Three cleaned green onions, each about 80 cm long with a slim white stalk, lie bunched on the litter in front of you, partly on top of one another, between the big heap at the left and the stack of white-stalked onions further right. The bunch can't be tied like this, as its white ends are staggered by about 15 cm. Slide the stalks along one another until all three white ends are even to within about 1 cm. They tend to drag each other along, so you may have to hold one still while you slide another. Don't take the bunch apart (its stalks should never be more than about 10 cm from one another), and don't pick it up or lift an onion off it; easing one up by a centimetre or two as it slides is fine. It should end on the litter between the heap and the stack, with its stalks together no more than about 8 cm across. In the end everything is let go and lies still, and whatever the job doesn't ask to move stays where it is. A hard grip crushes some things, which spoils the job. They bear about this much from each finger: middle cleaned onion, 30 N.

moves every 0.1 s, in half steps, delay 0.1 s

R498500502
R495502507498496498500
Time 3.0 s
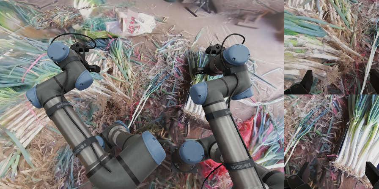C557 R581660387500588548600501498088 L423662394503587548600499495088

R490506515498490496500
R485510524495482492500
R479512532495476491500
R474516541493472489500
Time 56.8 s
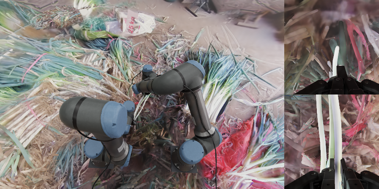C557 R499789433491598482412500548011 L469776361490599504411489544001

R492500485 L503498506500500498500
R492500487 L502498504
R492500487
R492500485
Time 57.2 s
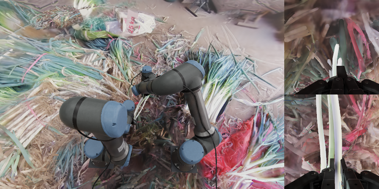C557 R498789430491598482412500548011 L470776362491600504411490544001

R492502487
R492502487
R493502489
R493500489
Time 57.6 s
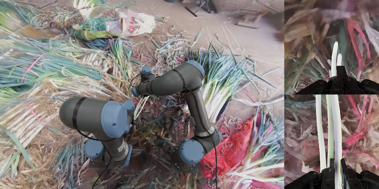C557 R497789429491598482412500548011 L470776362491600504411490544001

R493500491
R495500491
R495500492
R495500492
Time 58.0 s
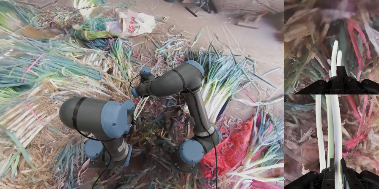C557 R496789427491598482412500548011 L470776362491600504411490544001

R495502492
R495502492
R497502492
R495502492
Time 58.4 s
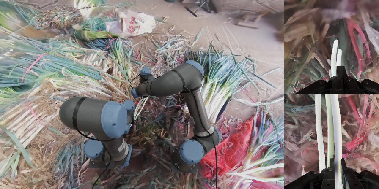C557 R496790426491598482412500548011 L470776362491600504411490544001

R495502492
R495502492
R497502490
R497502492
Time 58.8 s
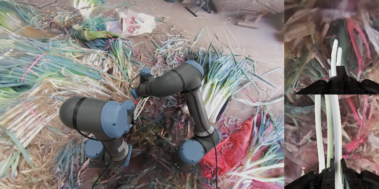C557 R495790426491598482412500548011 L470776362491600504411490544001

R497502492
R495504492
R497504492
R497504494
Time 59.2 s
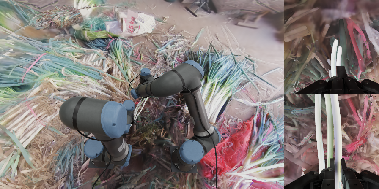C557 R495790425491598482412500548011 L470776362491600504411490544001

R497502494
R498502496
R500502496
R500502496
R500502496
R500502496
R500502496
R498500496
R498498496
R498496498498500500500
R496496498
R496496500
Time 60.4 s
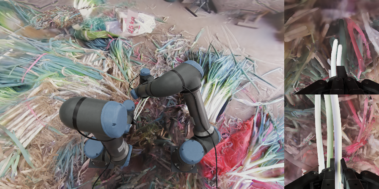C557 R494790424491598481412501548011 L470776362491600504411490544001

R498496500498500502500
R496496498
R496496496
R496496496
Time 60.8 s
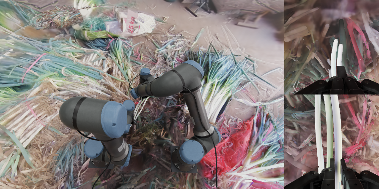C557 R494789424490598480412500548011 L470776362491600504411490544001

R496496496
R496498496
R498498496
R498498496
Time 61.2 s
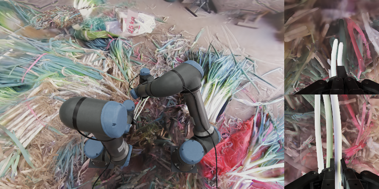C557 R493789423490597480412500547011 L470776362491600504411490544001

R498498496
R496498496
R495498494
R498500496
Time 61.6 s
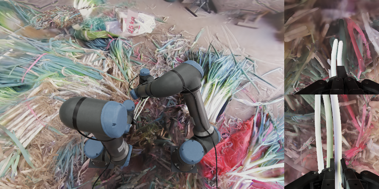C557 R493789423490597480412500547011 L470776362491600504411490544001

R498502496
R498502496
R498502496
R500504498
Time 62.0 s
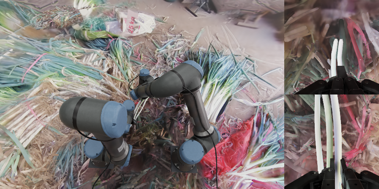C557 R493789422490598480412500547011 L470776362491600504411490544001

R500504498502500498500
R500506498
R500506498
R500504500
R500504500
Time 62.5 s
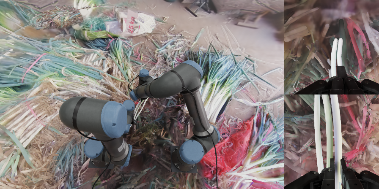C557 R493790422490598481412501547011 L470776362491600504410490544001

R502504500
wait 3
R502494500506500501509
R504486500510500503509
R514476502515498506509
R523472506517498510500
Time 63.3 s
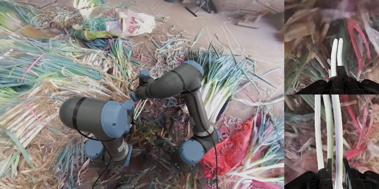C557 R493788421489598486412497547020 L470776362491600504411490544001

R529480507517498510500
R529488507517498506500
R525494507513498505500
R519494506511498505500
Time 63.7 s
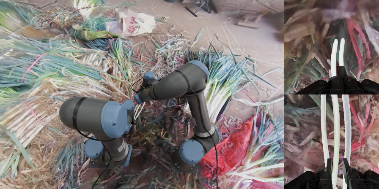C557 R497786422485599494412489545020 L470776362491600504411490544001

R517498504509500505500
R515502504509500505500
R517504506508500503500
R515502506508498503500
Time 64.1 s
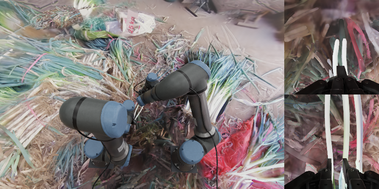C557 R500786423482598500412484544020 L470776362491600504410490544001

R515504504506498503500
R512504503
R508504503504500502500
R508506501504500502500
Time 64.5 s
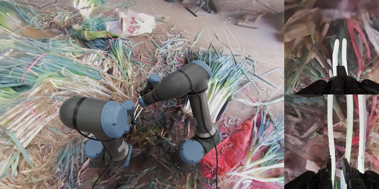C557 R502786423480598503412480543020 L470776362491600504410490544001

R508508503506500501500
R506508501
R506506503504500502500
R506506501
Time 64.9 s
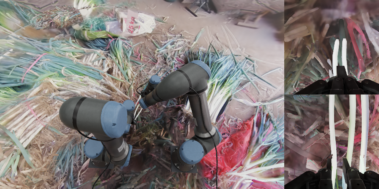C557 R503787424479598506412478542020 L470776362491600504410490544001

R506506501504500502500
R506506501
R506504501504500502500
R504504502
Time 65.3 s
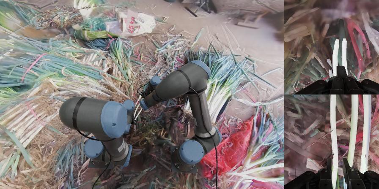C557 R504788424478597508412477541020 L470776362491600504410490544001

R502506502504500502500
R502506502
R502506502504500502500
R500506502
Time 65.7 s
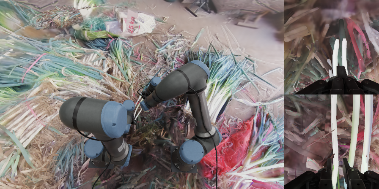C557 R504789424477597510412475541020 L470776362491600504410490544001

R500506502
R502506502502498502500
R500504502
hold
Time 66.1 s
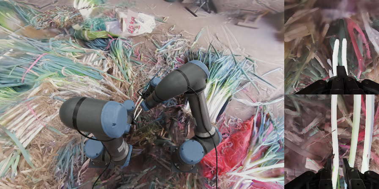C557 R504790424476596511412473540020 L470776362491600504410490544001

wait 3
R500502502
R500504502
R500504502
R498504504
